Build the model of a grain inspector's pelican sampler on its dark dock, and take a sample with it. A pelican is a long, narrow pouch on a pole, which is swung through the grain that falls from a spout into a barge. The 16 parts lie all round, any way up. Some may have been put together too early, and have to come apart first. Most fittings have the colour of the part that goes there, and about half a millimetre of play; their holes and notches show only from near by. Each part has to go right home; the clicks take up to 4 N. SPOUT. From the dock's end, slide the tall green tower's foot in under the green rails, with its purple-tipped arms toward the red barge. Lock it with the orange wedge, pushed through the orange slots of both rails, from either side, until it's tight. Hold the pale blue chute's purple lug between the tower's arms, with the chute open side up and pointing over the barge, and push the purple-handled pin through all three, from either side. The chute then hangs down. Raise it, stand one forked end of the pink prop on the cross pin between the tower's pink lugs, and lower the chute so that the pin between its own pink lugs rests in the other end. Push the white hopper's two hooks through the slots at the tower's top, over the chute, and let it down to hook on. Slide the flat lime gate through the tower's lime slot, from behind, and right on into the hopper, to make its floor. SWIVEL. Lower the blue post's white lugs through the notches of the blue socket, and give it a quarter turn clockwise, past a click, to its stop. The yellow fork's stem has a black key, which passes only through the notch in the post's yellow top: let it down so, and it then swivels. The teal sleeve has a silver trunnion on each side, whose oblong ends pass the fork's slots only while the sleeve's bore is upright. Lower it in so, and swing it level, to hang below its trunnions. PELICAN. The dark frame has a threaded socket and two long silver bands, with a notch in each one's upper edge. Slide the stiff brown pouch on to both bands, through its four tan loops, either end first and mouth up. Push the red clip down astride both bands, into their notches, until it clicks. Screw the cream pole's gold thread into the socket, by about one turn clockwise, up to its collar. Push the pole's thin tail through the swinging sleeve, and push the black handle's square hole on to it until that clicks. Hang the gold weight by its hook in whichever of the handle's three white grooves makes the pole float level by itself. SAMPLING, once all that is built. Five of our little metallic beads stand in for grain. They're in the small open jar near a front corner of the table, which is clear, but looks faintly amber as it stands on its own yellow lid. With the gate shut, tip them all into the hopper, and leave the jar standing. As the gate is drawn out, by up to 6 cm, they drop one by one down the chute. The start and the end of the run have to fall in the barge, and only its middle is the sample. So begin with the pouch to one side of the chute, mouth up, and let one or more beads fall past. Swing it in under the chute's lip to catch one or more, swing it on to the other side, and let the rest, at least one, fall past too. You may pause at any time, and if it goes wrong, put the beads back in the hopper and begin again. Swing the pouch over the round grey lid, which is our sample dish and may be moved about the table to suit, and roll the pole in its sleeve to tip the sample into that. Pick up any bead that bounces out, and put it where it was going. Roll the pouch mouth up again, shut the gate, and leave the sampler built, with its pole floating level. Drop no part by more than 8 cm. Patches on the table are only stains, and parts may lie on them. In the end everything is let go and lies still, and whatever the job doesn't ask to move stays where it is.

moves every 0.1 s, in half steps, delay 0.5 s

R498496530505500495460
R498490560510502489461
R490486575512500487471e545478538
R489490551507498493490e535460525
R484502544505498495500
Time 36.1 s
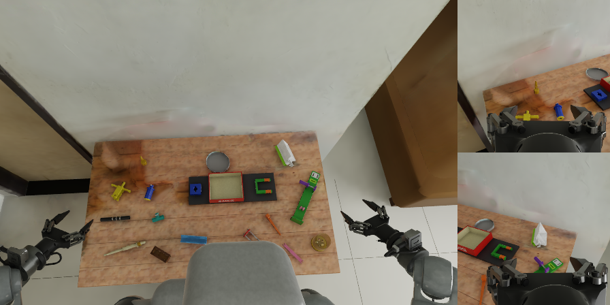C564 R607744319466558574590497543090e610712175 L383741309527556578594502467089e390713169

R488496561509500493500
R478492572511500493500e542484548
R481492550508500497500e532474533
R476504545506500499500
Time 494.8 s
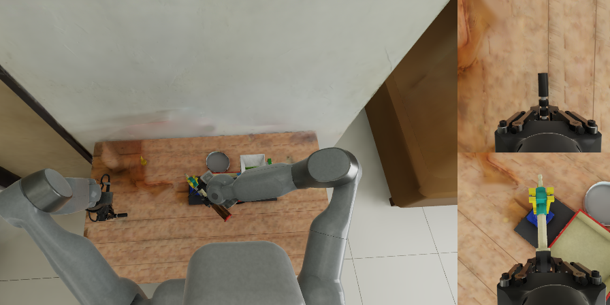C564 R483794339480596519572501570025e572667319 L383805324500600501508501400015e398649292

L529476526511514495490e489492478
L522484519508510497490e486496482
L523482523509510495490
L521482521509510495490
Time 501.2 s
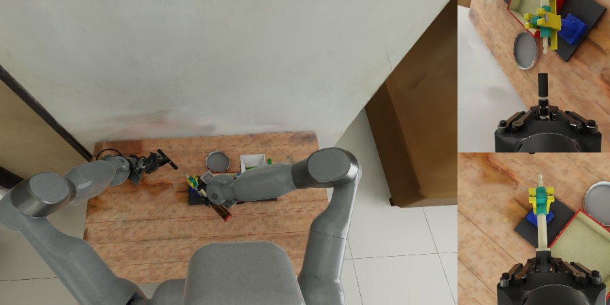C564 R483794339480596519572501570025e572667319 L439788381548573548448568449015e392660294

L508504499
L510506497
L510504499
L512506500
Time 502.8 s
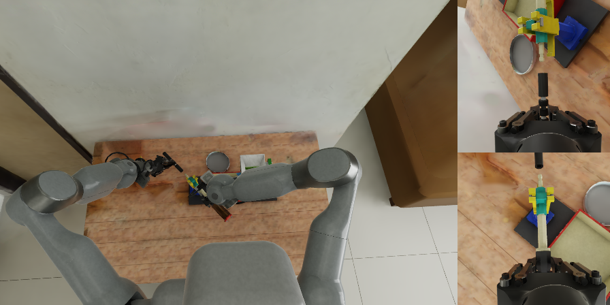C564 R483794339480596519572501570025e572667319 L444794380548573548448568449015e393664297

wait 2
L504498499512502489490
L506498497521502479490
L500510486521500477490
L502508488522500475490
L505506491524500475490
L499508492524500475490
L499508492512500485490
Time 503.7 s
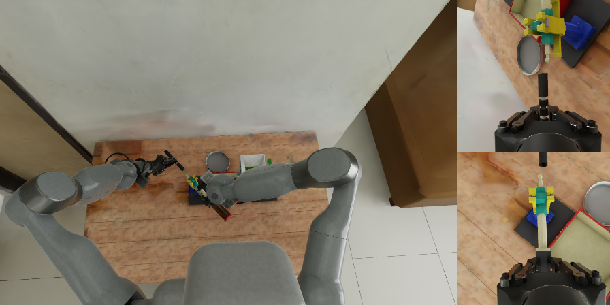C564 R483794339480596519572501570025e572667319 L446792381553567552451574454015e392666297

L494508497
hold
hold
hold
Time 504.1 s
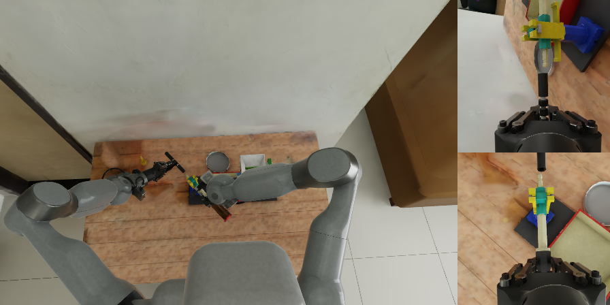C564 R483794339480596519572501570025e572667319 L447792380564546562466589469015e385677294

L500500498
L503498496
L507498493
L507500491
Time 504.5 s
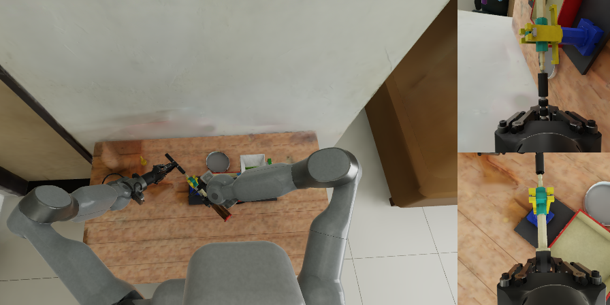C564 R483794339480596519572501570025e572667319 L447793379565542563470591471015e383681294

L505502491
L503502492
L505502493
L505502491
L507502491
L505502491
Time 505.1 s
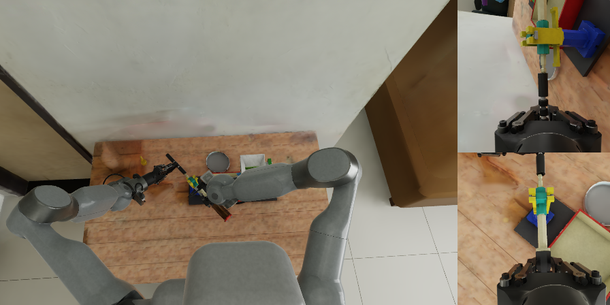C564 R483794339480596519572501570025e572667319 L448793378565541563470591472015e383681294

L505500493
L505500495
L503500496
hold
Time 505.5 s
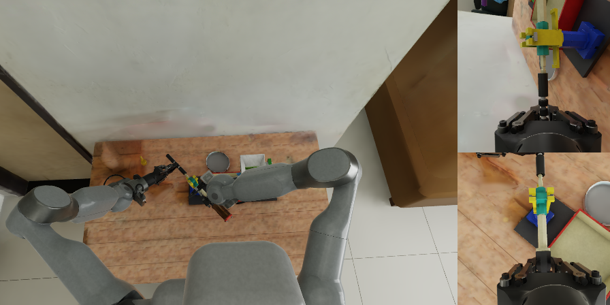C564 R484794339480596519572501570025e572667319 L448793378565542564469591472015e383681293

hold
L505500495
L507502493
L507502493
